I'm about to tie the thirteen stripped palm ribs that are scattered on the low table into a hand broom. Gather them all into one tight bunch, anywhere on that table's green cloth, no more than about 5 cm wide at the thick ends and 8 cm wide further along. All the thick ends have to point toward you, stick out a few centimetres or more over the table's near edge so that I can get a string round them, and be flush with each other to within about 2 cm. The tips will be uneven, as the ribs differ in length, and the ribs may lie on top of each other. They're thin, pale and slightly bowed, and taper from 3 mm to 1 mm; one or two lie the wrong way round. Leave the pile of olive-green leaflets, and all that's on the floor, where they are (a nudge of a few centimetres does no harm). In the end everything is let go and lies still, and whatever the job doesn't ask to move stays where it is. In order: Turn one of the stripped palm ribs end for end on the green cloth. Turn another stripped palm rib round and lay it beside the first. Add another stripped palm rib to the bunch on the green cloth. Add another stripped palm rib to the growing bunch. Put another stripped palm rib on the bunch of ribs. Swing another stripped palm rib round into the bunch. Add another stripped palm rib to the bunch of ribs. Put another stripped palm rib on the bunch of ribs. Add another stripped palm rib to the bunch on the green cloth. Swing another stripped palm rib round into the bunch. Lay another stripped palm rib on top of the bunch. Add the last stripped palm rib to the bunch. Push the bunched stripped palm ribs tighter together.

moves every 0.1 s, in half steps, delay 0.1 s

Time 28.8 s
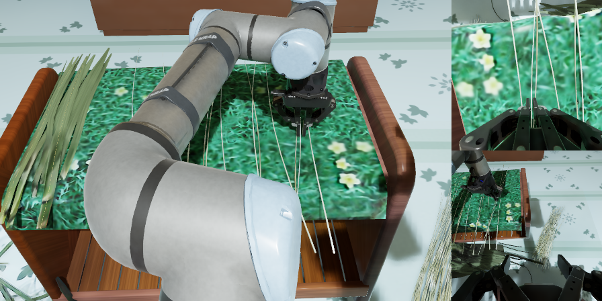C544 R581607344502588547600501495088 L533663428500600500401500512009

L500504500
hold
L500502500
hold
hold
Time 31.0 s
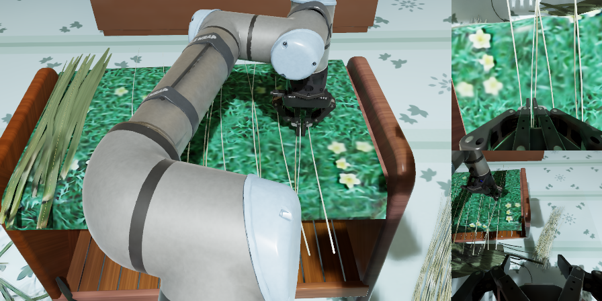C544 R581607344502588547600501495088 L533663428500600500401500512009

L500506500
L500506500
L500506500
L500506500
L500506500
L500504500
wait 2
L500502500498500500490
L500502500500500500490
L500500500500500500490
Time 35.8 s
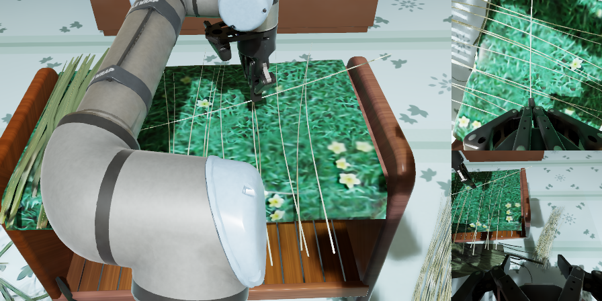C544 R581607344502588547600501495088 L509644435500600500481500598001

L500498500500702500498
L500496500500706500498
L500496500502710500498
L500496500502714500499
L498496500502718500499
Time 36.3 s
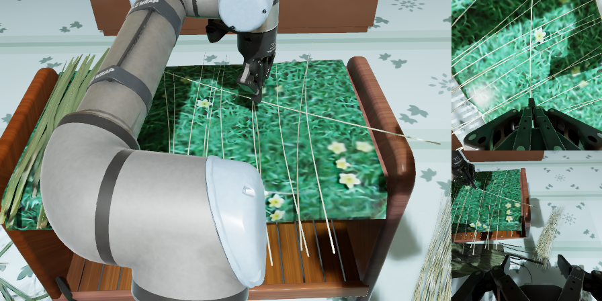C544 R581607344502588547600501495088 L509644435500600500570500572001

L498496500502722500498
L498496500502682502498
L498496500502642502498
L498496500502602500498
L498496500500562500498
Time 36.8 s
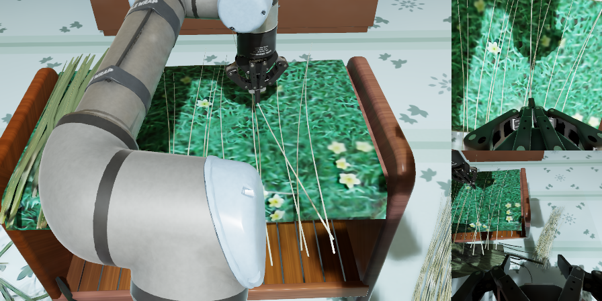C544 R581607344502588547600501495088 L509644435501600501600499502001

L498496500500534500498
L498496500500516500498
L498496500500508500498
hold
hold
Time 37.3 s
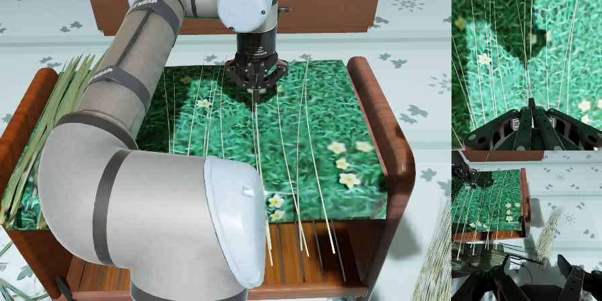C544 R581607344502588547600501495088 L509644435501600501600499491001

hold
L451536541
L353610612498498502498
L357608610
L322634626
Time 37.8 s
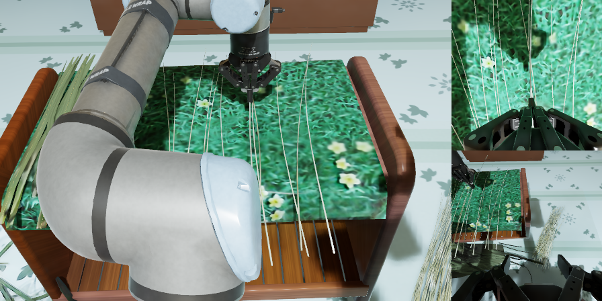C544 R581607344502588547600501495088 L500650442500600500600500491001

L366602589
L406572560
L444544534
L473524518
L487514509
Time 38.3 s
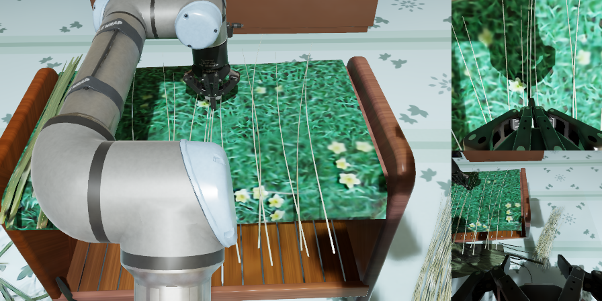C544 R581607344502588547600501495088 L484662453500600500600500491001

L494508504
L498504502
hold
hold
hold
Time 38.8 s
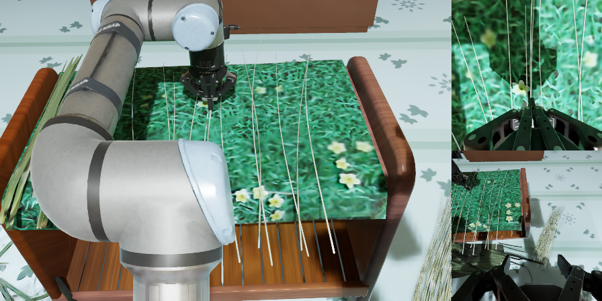C544 R581607344502588547600501495088 L483663453500600500600500492001

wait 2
L502498498500500500516
L502498498500500500516
L502498498500500500516
L500498498500500500516
L500498498500500500505
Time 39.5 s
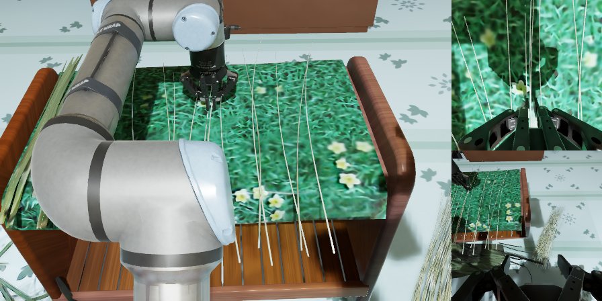C544 R581607344502588547600501495088 L483663453500600500600500492017

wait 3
L502498498
L507488489504500500500
L517474477506498502500
L527456460512498503500
L538438437516496505500
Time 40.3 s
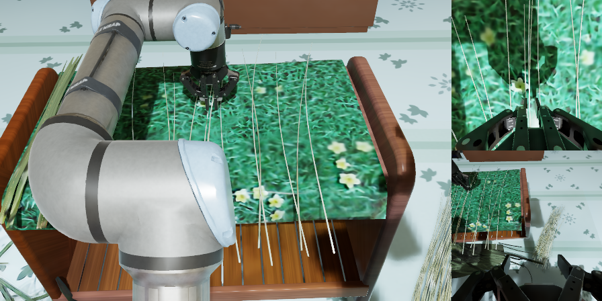C544 R581607344502588547600501495088 L484661451499600501600501492017

L546424415520496507500
L551414390525494508500
L555410366529492508500
L554410342533492508500
L552414320536490506500
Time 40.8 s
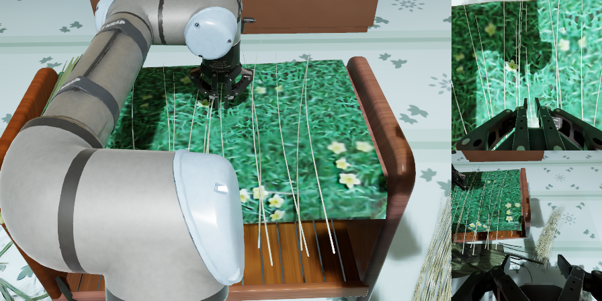C544 R581607344502588547600501495088 L492648436495599513600505495017

L547424300538490503500
L538436285540490501500
L529452274540490501500
L519468266540488499500
L509484267540488497500
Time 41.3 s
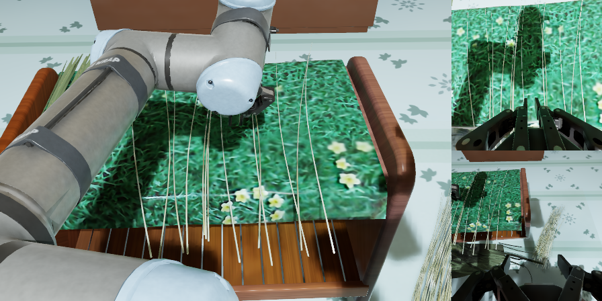C544 R581607344502588547600501495088 L498637401492594534600507503018

L499500272538488496500
L492514284536490494500
L485526301534490492500
L482532323530492492500
L480536349526494492500
